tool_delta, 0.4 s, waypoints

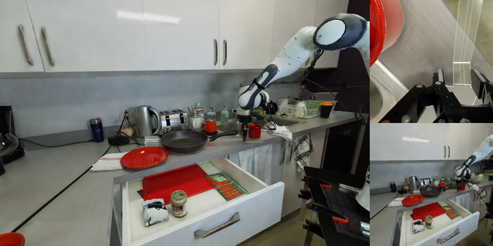R 376 354 933, -1 100 1, -31 1 -95, 40. Camera 375, -1 23 97, 100 6 0

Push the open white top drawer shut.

R506506453499501500499
